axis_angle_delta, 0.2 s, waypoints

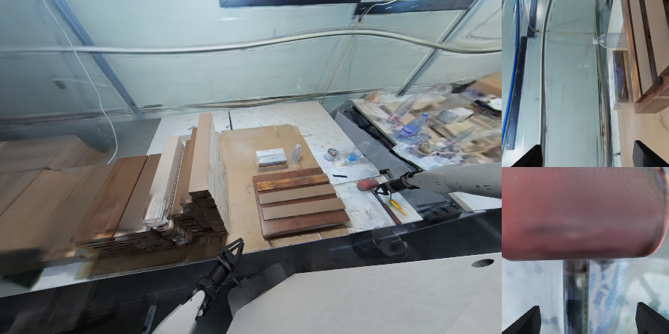R 228 -860 70, 24 -5 -97, -15 -99 1, 59. L 297 18 197, 47 -88 0, 0 0 -100, 56. Base. Head -25 52. Camera 179 26 825, 56 -26 -78, -42 -91 0

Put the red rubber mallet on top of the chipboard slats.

right position: 0.8 0.2 -2.8; rotation: 0.96 -0.07 0.27 0.5; gripper: 6.0
left position: 0.0 0.0 0.0; rotation: 0.10 -0.16 -0.98 0.1
base: 0.0 0.0 0.0
head: 0.0 -0.1
